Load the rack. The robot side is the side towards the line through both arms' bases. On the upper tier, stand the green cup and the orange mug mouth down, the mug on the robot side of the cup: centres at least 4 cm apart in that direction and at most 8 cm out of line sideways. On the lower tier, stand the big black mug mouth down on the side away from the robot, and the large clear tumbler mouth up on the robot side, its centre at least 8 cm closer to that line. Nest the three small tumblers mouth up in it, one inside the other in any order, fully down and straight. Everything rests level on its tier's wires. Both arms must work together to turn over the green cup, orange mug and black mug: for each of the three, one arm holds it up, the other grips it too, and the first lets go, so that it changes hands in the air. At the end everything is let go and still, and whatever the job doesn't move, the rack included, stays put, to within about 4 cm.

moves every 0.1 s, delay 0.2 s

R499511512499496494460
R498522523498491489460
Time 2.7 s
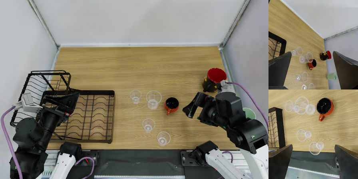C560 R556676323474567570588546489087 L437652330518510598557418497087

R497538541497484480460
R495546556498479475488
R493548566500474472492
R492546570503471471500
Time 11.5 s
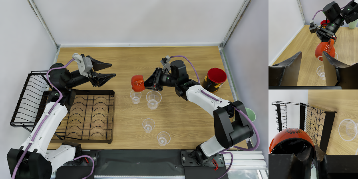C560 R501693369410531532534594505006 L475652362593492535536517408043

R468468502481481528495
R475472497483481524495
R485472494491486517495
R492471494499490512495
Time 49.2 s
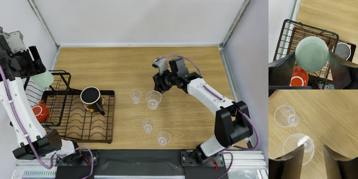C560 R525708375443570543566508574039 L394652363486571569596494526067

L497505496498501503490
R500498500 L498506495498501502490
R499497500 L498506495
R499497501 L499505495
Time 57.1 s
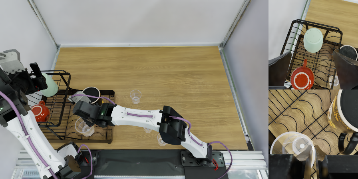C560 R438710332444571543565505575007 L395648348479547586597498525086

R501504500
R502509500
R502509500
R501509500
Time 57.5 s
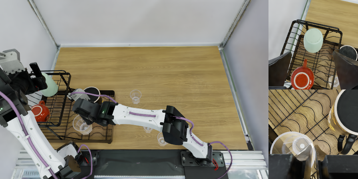C560 R437706333442569544565506575007 L395648348479547586597498525086

R502509500
R501508500
R501508500
R502508500
R501508500
R502513499
R504518498
R503523498
R502522499
R498511500
R496505500
R496503500
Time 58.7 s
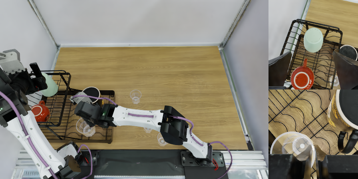C560 R439713332445571543566505575007 L395648348479547585597498525086

R498503500
R498503500
R499502500
hold
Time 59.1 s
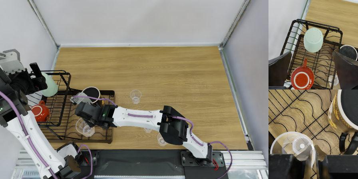C560 R438714332444570544565505575007 L395648348479547585597498525086

hold
R500501499500500500521
R500502499500500500521
R500501499500500500519
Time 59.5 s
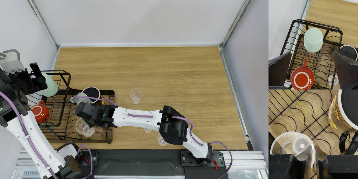C560 R438714332444570544565506575007 L395648348479547585597498525086

R501502499
R502502499
R502503499
R502502499
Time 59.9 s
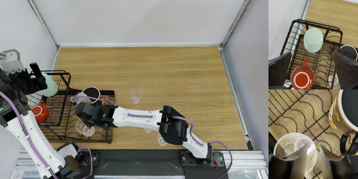C560 R438714333443569544565506575027 L395648348479547585597498525086

R502487499
R503472499
R516455490
R527439482
R544450479500498501508
R555462481500496502508
R561485483500494502506
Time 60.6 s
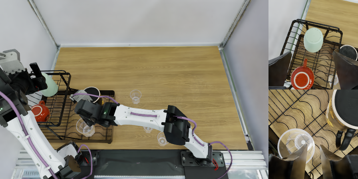C560 R443703331443570544566506575029 L395648348479547585597498525086

R557500487500492503500
R555507490500490504500
R556505492500488505500
R559500493501487508500
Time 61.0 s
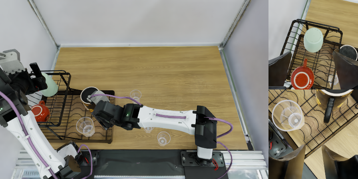C560 R466702325443571542563505577035 L395648348479547585597498525086

R561497492501486509500
R562498490501485509500
R562500489501484508500
R562504488501484507500
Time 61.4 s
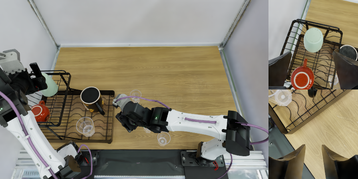C560 R490704324438568538558507581035 L395648348479547585597498525086

R564508487501483505500
R565510485501482504500
R567513483500481502500
R559516480498481500500
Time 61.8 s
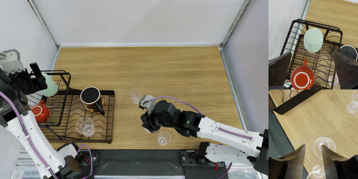C560 R513704324430561536552509585035 L395648348479547585597498525086

R549517477496481498500
R526515475494481497500
R510514475493483497500
R499511477494485498500
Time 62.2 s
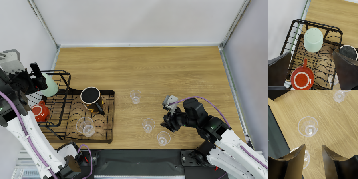C560 R531705325427558536548506587035 L395648348479547585597498525086

R496508481494488500500
R496506485495491500500
R496504487495492500500
R497504490496494500500
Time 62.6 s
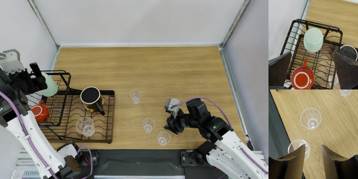C560 R532707321425560529541507591035 L395648348479547585597498525086

R498503493496496500500
R498501496498498500500
R499500498
hold
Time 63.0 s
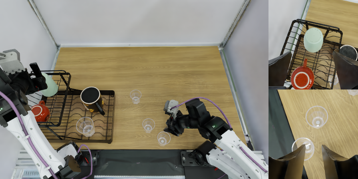C560 R531708319424561523536511593035 L395648348479547585597498525086

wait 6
R500499502
hold
R501513500500503500500
R501527498500505500500
R502538498500505500500
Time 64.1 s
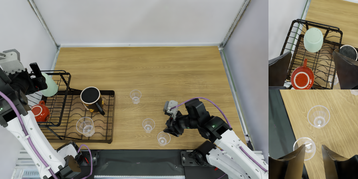C560 R531709319424561522536511593035 L395648348479547585597498525086

R501539501501505500500
R499528507503505502500
R496522510504504502500
R496510510504503503500
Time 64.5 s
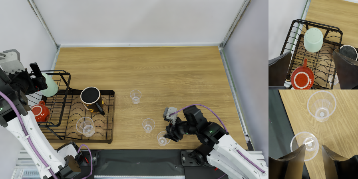C560 R532722315426564522538513591035 L395648348479547585597498525086

R495502510504502503500
R496497509504502503500
R497498507503502502500
R499500505
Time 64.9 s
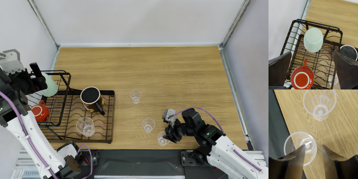C560 R532725317425562524539512591035 L395648348479547585597498525086

R500501504
R500501504501501500466
R500500503501501500466
R500499502501501500478
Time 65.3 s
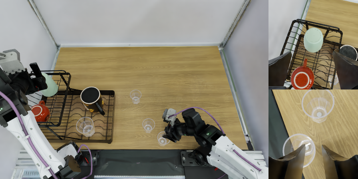C560 R531725317425561525540511591015 L395648348479547585597498525086

R500500501500500500494
R500500501500500500494
R500500500500500500494
R499484500
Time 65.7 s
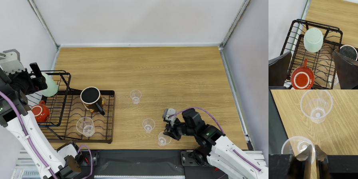C560 R531725318425561526540511591007 L395648348479547585597498525086

R499469500
R487455497500500499494
R475445495500500498494
R458453488499501498494
R451464486497506498494
R447462500497513498494
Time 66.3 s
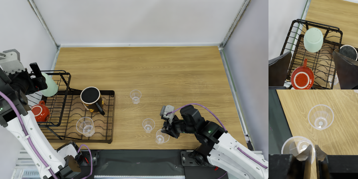C560 R524711316424561523535509593007 L395648348479547585597498525086

R444448517499518501494
R437433534502522504494
R435430538503522505494
R433439532503519504494
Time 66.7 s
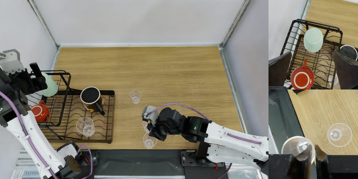C560 R507703315431568524543511590007 L395648348479547585597498525086

R433450528501518502494
R433464525501518500494
R433471523501518499494
R431479519502518500494
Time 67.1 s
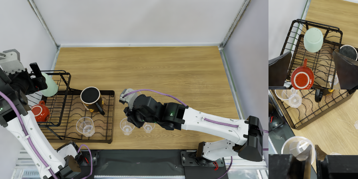C560 R483688324433565536555511583007 L395648348479547585597498525086

R430484517502518500494
R430494514502518501494
R431501512503518501494
R442508507503517501494
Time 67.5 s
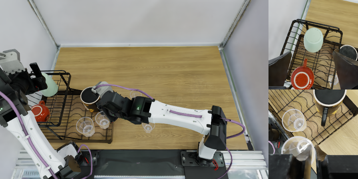C560 R457686329438565545566511575007 L395648348479547585597498525086

R451511504503516501494
R475504503503513501494
R492495504503510501494
R506487505503507501494
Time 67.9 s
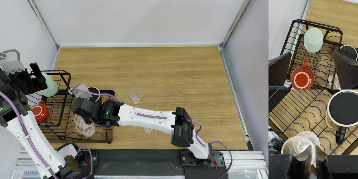C560 R437693329443564552574510567007 L395648348479547585597498525086

R507481506503505502494
R505481504503504502494
R505481504503503502494
R505482503503503502494
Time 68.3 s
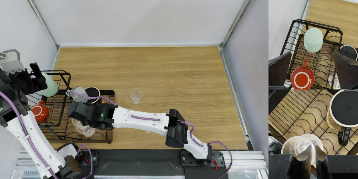C560 R437695330446564555576509564007 L395648348479547585597498525086

R503485502502502502494
R503488500
R502489498
R501491498
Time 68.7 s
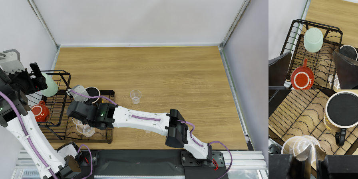C560 R438693331448563558578508562007 L395648348479547585597498525086

R500493498
R500494498
R499496499
R499499499
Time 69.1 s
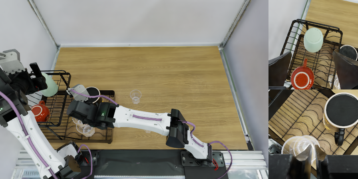C560 R439690331447562558578509562007 L395648348479547585597498525086

hold
hold
hold
hold
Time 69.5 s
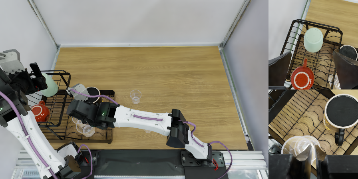C560 R438690331447562558578509562007 L395648348479547585597498525086

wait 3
R501509497
R502518495
R502532495
R501542497
R497542500
R495539502
R494530502501500503494
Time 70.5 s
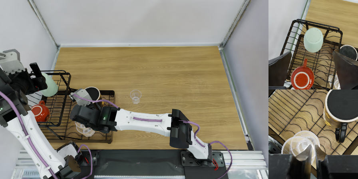C560 R441701329448564557578507563007 L395648348479547585597498525086

R494526502501500504494
R496520502500500503494
R497516502
R497511502
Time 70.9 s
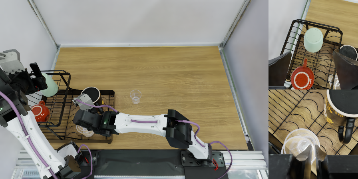C560 R440708329447563557577508563007 L395648348479547585597498525086

R498511501
R501513501
R502514501
R502514501
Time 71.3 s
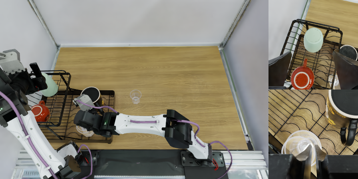C560 R439708329446561557577510563007 L395648348479547585597498525086

R502512501
R502512501500500499514
R502511501500500499506
R501508501500500499505
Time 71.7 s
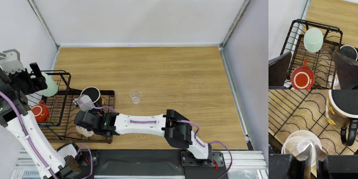C560 R439709329446561557577510563007 L395648348479547585597498525086

R501504501
R501503501
R502503501
R502503501
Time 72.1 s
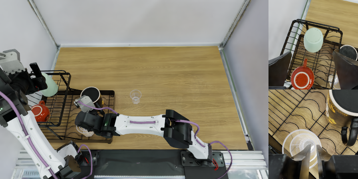C560 R439710329445561557577510563013 L395648348479547585597498525086

R502489500
R502474500
R514456491
R525440482500499499500
R546452495498493495540
R560465510497487491540
